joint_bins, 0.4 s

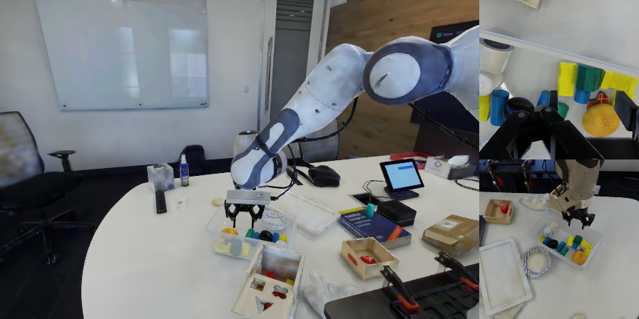R joints 42 48 -10 -98 11 146 44, 560 364 141, 2 1 -100, 32 95 1, 61. Camera -149 614 669, 89 -29 -34, -30 -95 2

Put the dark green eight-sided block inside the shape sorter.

123 147 130 152 132 117 130 171
